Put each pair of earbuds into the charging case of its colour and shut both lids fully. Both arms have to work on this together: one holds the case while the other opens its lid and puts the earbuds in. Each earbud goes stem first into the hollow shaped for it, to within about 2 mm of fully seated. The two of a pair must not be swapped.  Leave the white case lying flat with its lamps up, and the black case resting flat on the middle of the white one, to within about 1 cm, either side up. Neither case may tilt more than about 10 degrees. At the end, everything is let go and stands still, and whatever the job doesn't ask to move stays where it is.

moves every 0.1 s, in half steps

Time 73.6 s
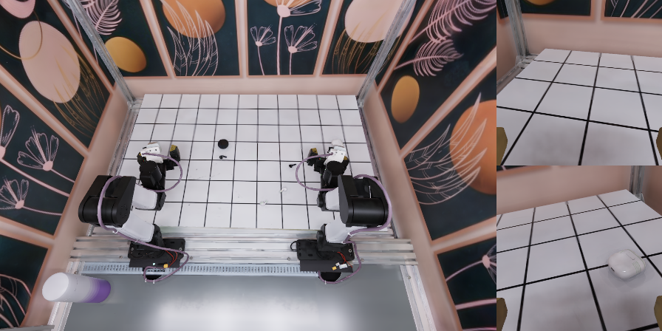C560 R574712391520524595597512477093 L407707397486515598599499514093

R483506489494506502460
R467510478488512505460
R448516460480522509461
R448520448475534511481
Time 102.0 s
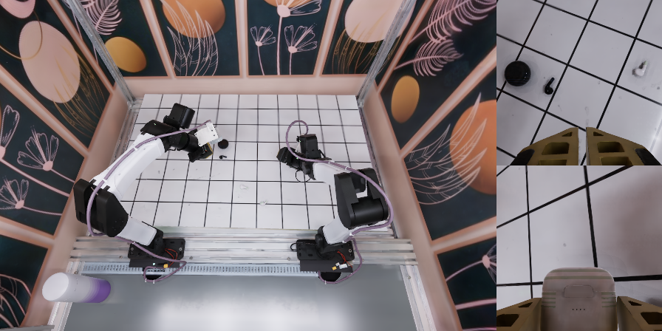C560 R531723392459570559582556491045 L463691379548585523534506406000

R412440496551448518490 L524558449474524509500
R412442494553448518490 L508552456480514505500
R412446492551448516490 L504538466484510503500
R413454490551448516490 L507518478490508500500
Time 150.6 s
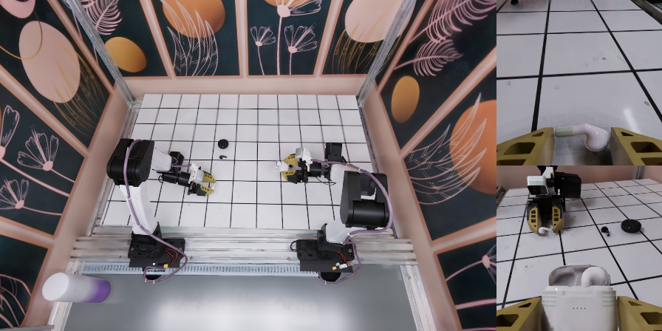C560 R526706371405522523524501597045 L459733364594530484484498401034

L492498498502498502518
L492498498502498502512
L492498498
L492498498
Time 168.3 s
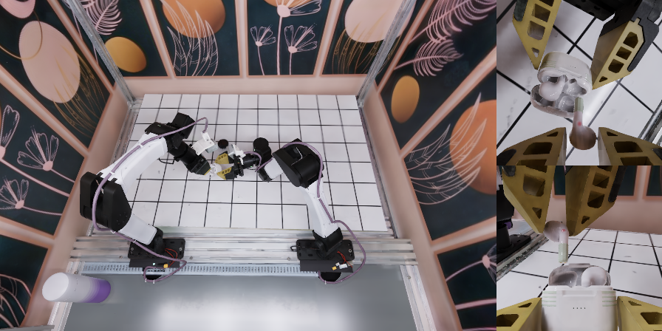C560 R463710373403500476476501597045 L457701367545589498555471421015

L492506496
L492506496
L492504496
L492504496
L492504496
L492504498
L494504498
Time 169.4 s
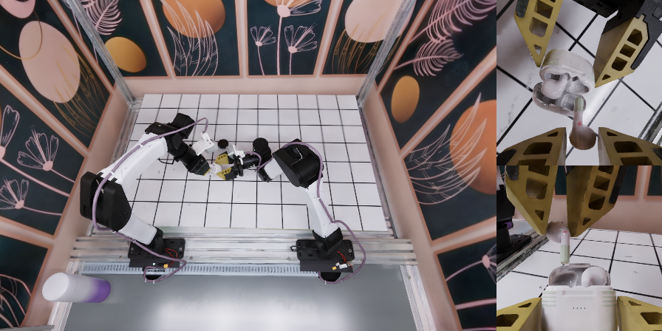C560 R463710373403500476476501597045 L456702367543590498555472422015

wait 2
L504508500
L506514502
L504514502
L506520502
L510522502
L514524503
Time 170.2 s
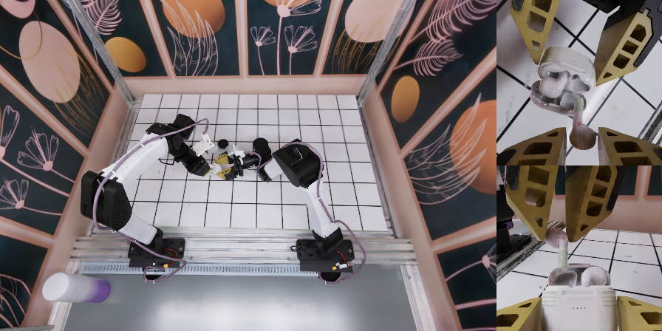C560 R463710373403501476476501597045 L456703366543590497555471422015

L516522507
L516518507
L514518509
L512514507
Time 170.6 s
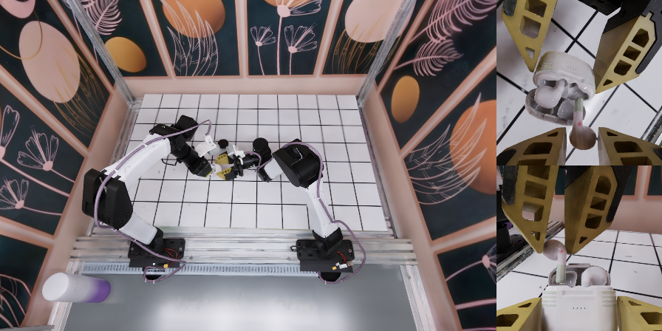C560 R463710373403501476476501597045 L458705366542590496555471422015

L508512506
L508510506
L506510504
L506510504
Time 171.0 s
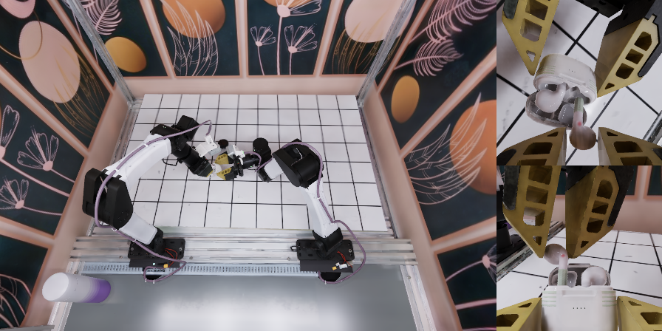C560 R463710373403501476476501597045 L458706367543590497555471422015

L506508504
L504504504
L502504502
hold
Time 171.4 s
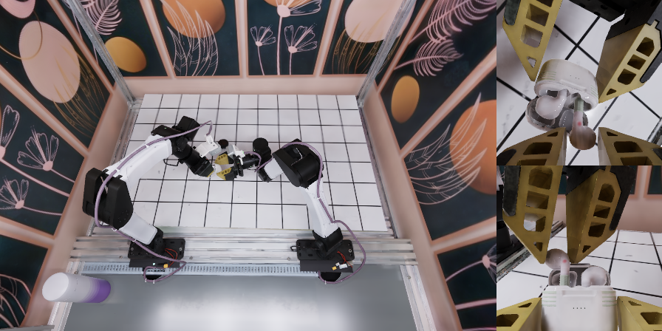C560 R463710373403501476476502597045 L459706367543590498555472422015

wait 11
L502502502
L506502504
L508504506
L512504509
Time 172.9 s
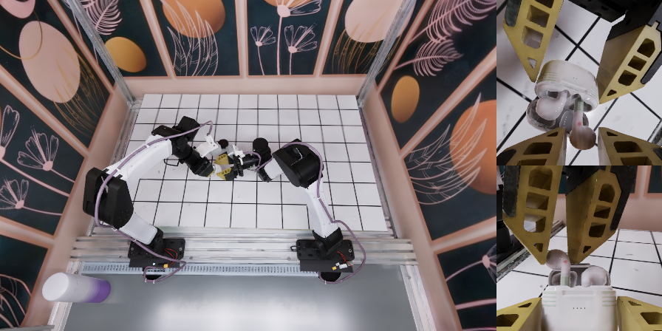C560 R463710373403501476476503597045 L459706367543590498555471422015

R500496500 L514506509
R500494500 L516508509
R500490500 L516508509
R500490500506500504490 L518510509
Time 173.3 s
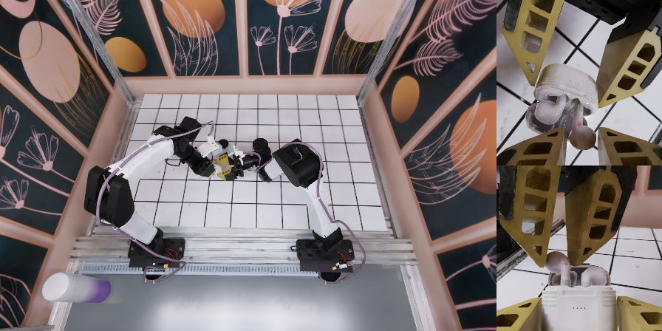C560 R463711373403502476476504597045 L460707368543590497556471422015

R500488500506500504490 L516510509
R498488500506500504490 L514508509
R496486498506498504490 L514508507
R496486498506498504490 L512508507
R496486498506498504490 L512508507
R496488500506500504490 L512506507
R496488500506500504490 L512506507
R496488500506500504490 L512508507
R496488500506498504490 L502500502
R496488500 L492492496
R496488500 L482480495
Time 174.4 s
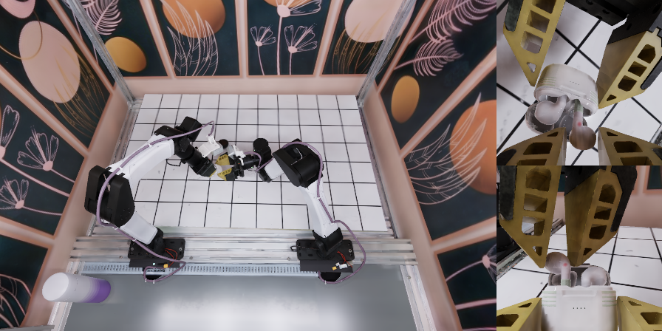C560 R463711373403501476476504597045 L460707368543590498556471422015

R496488500 L472470491
R498492500 L470466491
R500496504 L468466492
R506502506 L474474495
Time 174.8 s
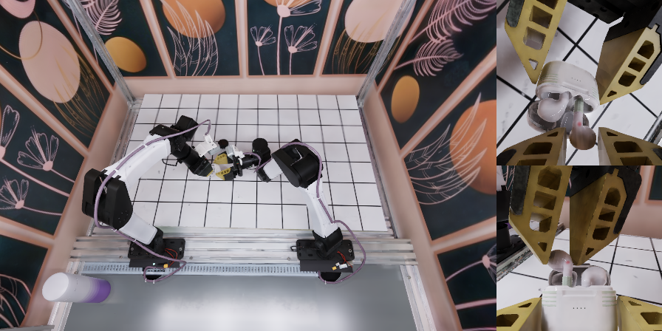C560 R462709372403500475475498597045 L458705367544590497556470422015

R506508506494502494490 L480478495
R508512504492502494490 L482480495
R508512504492502494490 L482480495
R506512504490502494490 L482480495
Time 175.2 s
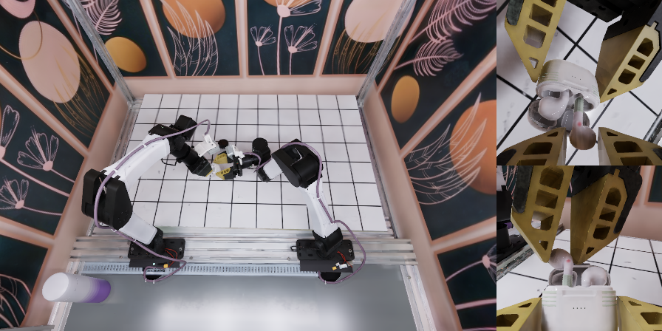C560 R462709373403499475475497597045 L458705367544590497555470422015

R506512502490502494490 L484482495
R504512500490502494490 L488484495
R504512498492500494490 L494484498
R504514498492500494490 L498484502
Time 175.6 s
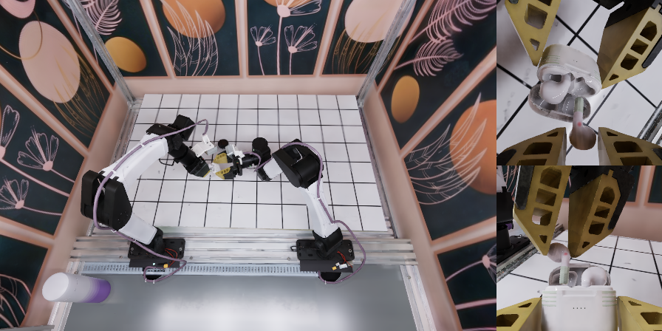C560 R462708373403499475475497597045 L455704366542590496555470422015

R504516498492500494490 L502488506
R504518498492500494490 L504492506
R504518498492500494490 L506492508506500496500
R502516498494500496490 L506492508506500496500
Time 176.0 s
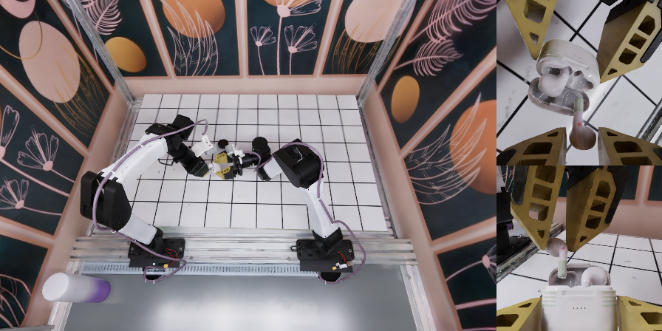C560 R462708373403500475475498597045 L455703366542591496556471422015

R502514496494500496490 L506494508
R502512496 L506496508
R500510498 L506498506
R500506500 L504498506
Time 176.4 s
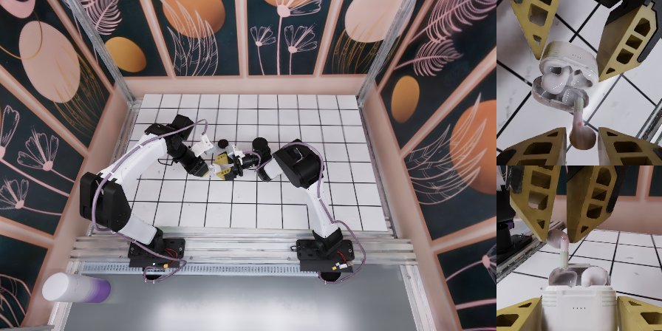C560 R462709372403501475475501597045 L455703366542591496555471422015

R500504500 L504498506
R498504500 L504498506
L504498504
L504498502
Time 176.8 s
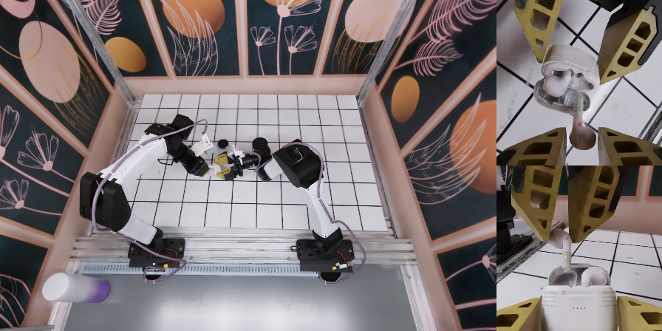C560 R462709372403501475475501597045 L455703366543590497555472422015

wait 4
L506500500
L512500499
L514504501
L516510501
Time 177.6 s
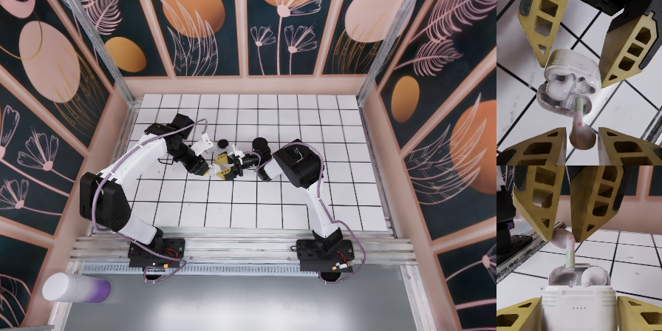C560 R462709372403501475475501597045 L456702367543590499555473421015

L518514501
L518518499
L516522497494500500500
L514524495492498502500
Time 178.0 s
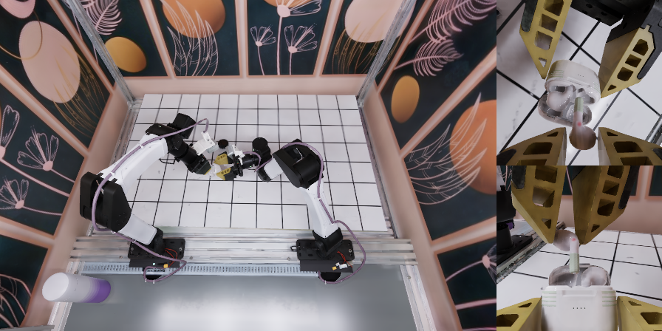C560 R462709372403501475475501597045 L457702368544590501555474420015

L512526493490498502500
L510526492490498502500
L508526492490498504500
L508526490490498504500
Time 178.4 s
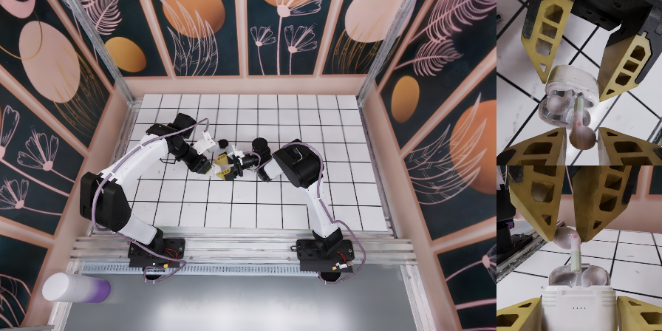C560 R462710372403501475475502597045 L458702369545589502555474420015

L506526490488500505500
L504526490490500504500
L502524492490500504500
L502518492492500502500
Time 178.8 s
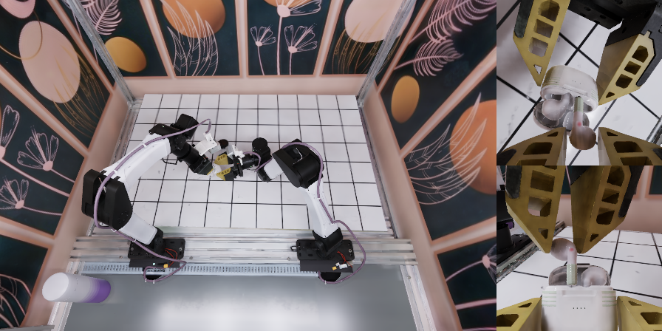C560 R462710372403501475475502597045 L459704368544590499555472421015

L500512492
L498510494
L498506494
L500504496
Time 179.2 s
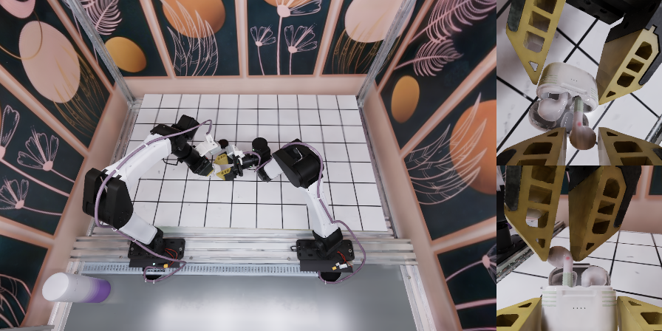C560 R462710373403501475475501597045 L459705367543590498555471422015

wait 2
L504502502
L506502504
L508502508
L510500510
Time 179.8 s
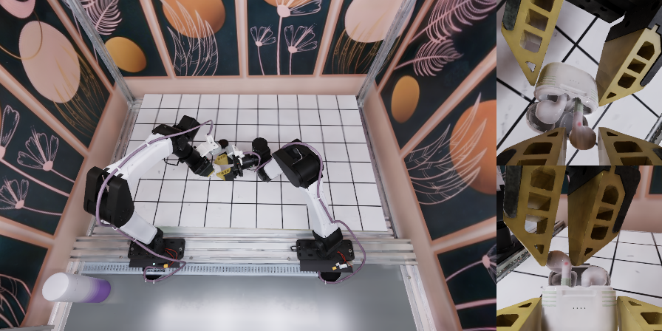C560 R462710373403501475475502597045 L459706367543590496555470422015

L512500509
R502494500 L517502511
R500492500 L519504511
R500492500 L519506511
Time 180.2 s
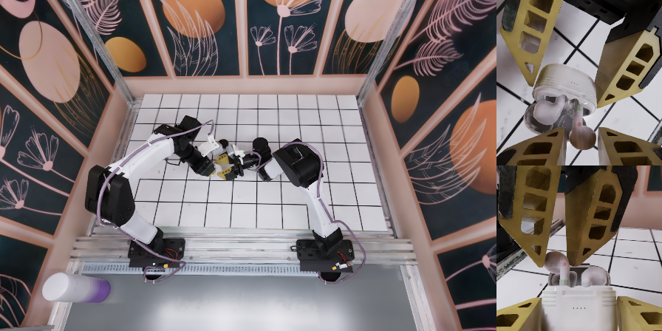C560 R463711373403502476476504597045 L460707368543590497556470422015

R498490498 L514504507
R498490496506500504490 L512504505
R498490496506500504490 L510504506
R498490496506500504490 L508504504
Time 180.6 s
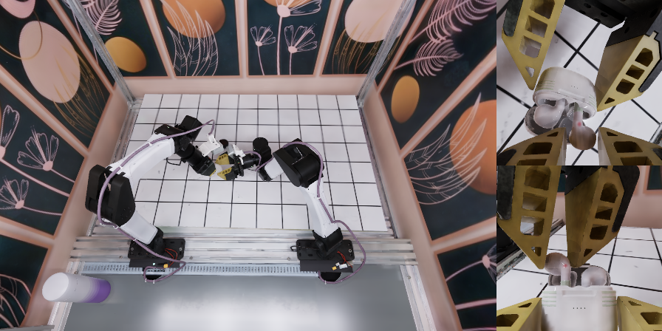C560 R463711373403502476476504597045 L461707369544590497556471422015

R498490494506498504490 L508504504
R498490496506498504490 L508504504
R498490496506498504490 L508504504
R498490496506500504490 L508504504
R498490496506500504490 L500498500
R498490496 L492492496
R498490496 L480478495
R498492498 L468464492
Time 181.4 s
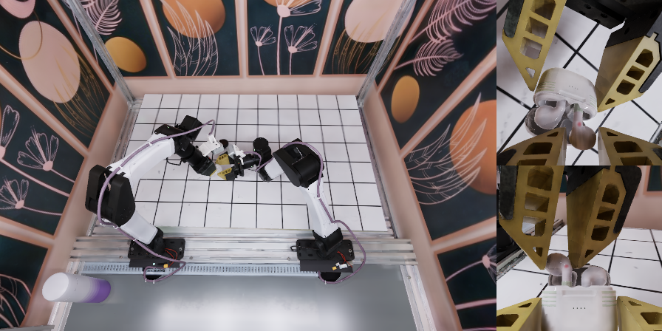C560 R463711373403501476476503597045 L461707368544590497556470422015

R498492498 L465462490
L463464488
R504502506 L463468490506500504500
R506506510494502496490 L466472494506500504500
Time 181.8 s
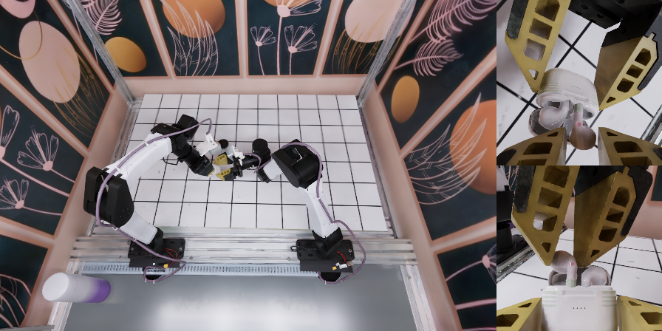C560 R462709371403499474474497597045 L459705367545589495555468422015

R506508510492502494490 L470474495506500504500
R506508510492502494490 L474476497506500504500
R504508506492502494490 L478476497506500504500
R502508506492502494490 L478476499508500504500
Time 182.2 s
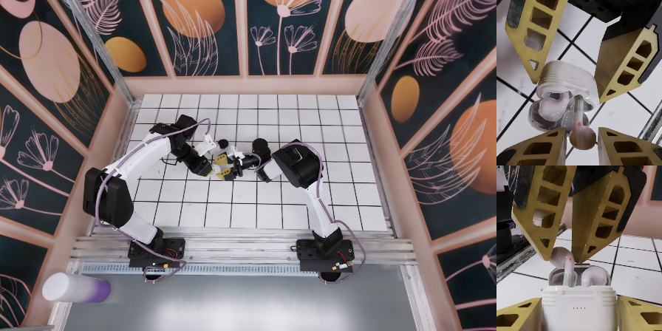C560 R462709372403500475475498597045 L458704366545589495555468423015

R502508504494500496490 L478476499508500504500
R502508502494500496490 L482478501508500504500
R500504500 L488484503506500502500
L494492504
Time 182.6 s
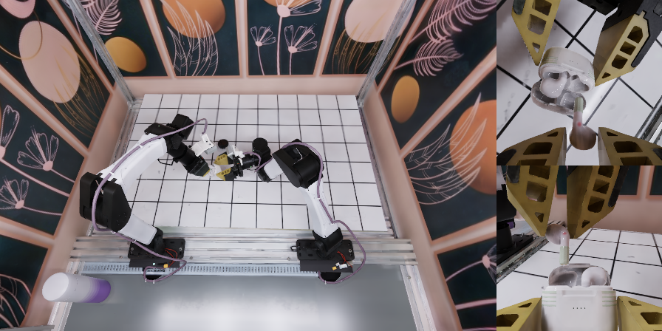C560 R462710372403501475475502597045 L456702366544590497555470422015

L498496506
L500496506
L502496504
hold
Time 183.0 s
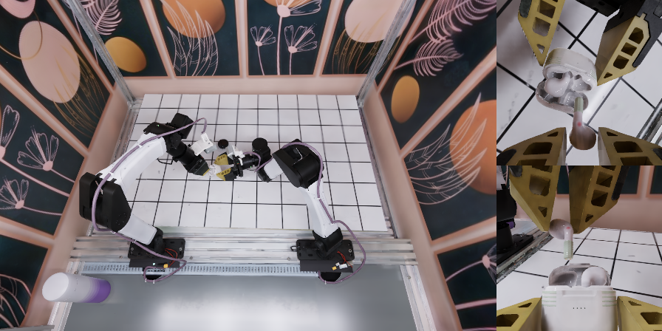C560 R462710372403501475475502597045 L455702366543590498555471422015

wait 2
L506508500
L510514500
L510516500
L512520499
L514524501
L516528501
L518532499
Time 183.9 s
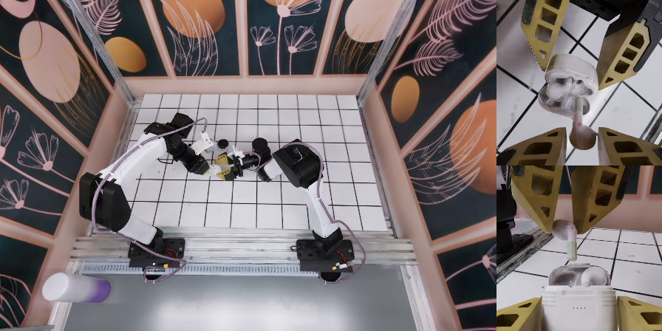C560 R462710372403501475475502597045 L456702367544590499555472421015

L518534499
L518536499
L514534499494498502500
L512534495494498502500
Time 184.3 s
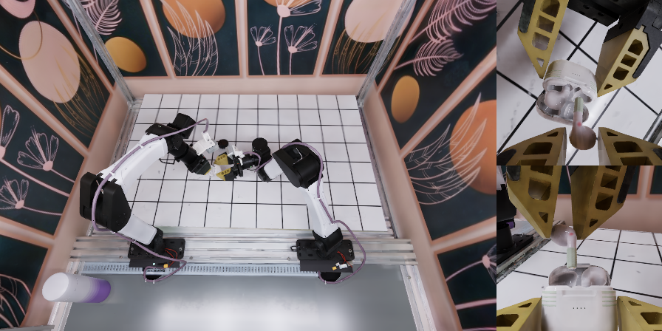C560 R462710372403501475475502597045 L457702368544590500554473420015

L510534496492498502500
L510534496492498502500
L510532496492498502500
L510532496492498502500
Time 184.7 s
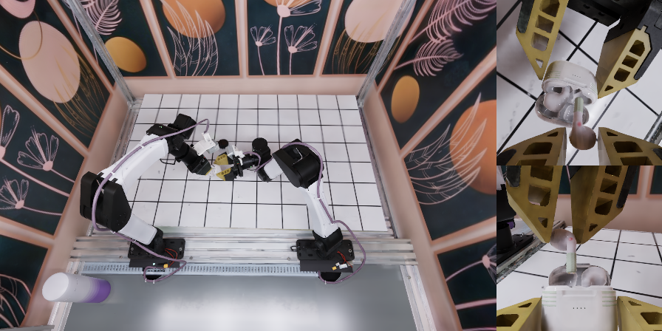C560 R462710372403501475475502597045 L458703367544590499555473421015

L508528496494498502500
L504516498
L502506502
hold
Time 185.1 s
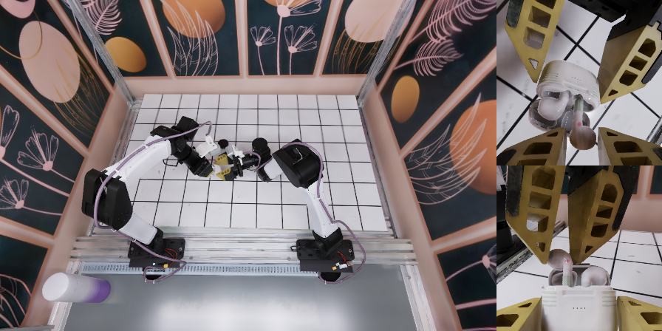C560 R462710372403501475475502597045 L458706367544590498556472422015

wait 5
L502502500
L504502504
L508502506
L510504508
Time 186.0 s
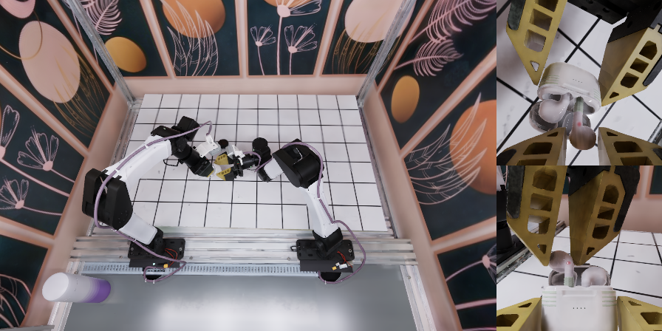C560 R463710373403501475475502597045 L459706368544590499556472422015

L512506507
L514508505
L514510505
R498496498 L516512503
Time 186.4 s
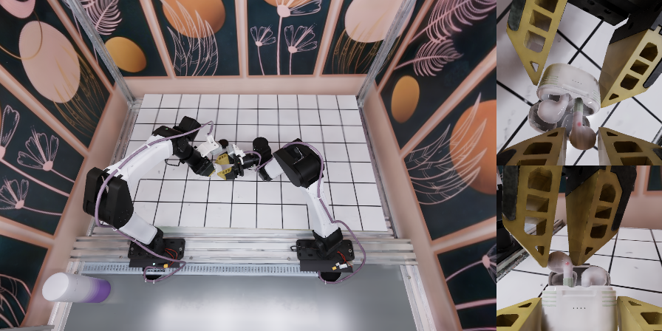C560 R463711373403502476476504597045 L460707368544590499556472422015

R498496496506500504490 L514512503
R496494496506500504490 L512510501
R496494496506498504490 L512510501
R496494494506498504490 L512510501
R496494496506498504490 L512510501
R496494496506498504490 L512510501
R496494496506498504490 L512510501
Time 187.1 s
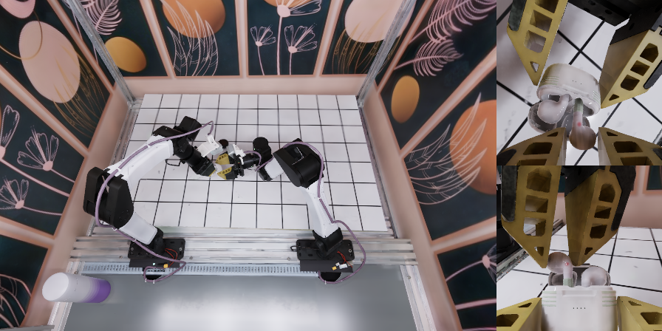C560 R463711373403502476476504597045 L460707369543590500556473422015

R496494496506500504490 L512510501
R496494496 L512510501
R498494496 L502500500
R498494496 L492492498
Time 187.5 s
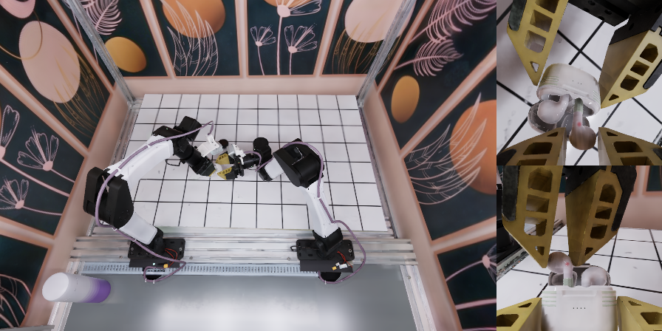C560 R463711373403501476476503597045 L460707369543590500556473422015

R498494496 L482480495
R498498496 L472472491
L473474487
R502504502 L473476487
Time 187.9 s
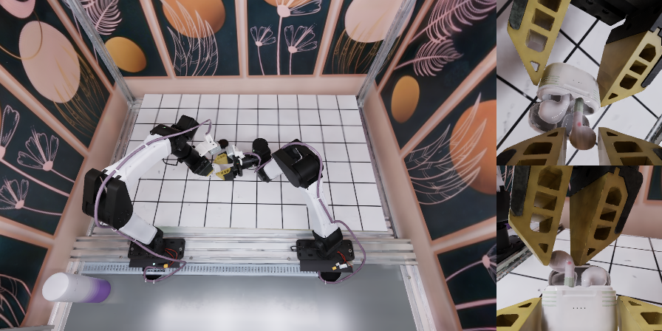C560 R462709372403500476476498597045 L458705367543590498556471422015

R506508506494500496490 L475478487
R506512506492500494490 L477478489
R506512506490500492490 L479480489
R506514506490500492490 L479482489
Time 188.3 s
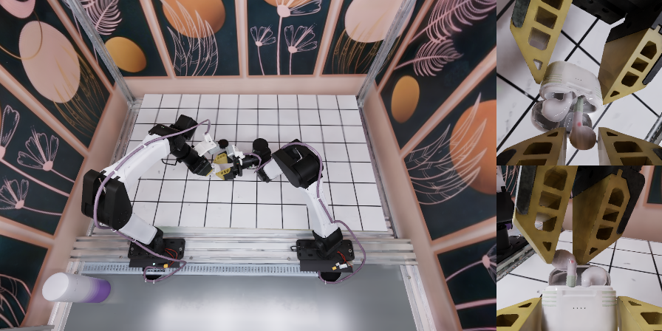C560 R462708372403499476476496597045 L458704367544590498555472422015

R506514506490500492490 L479482489
R506512506490500492490 L481482489
R504512504492500494490 L488484491
R502508502494500496490 L496486494
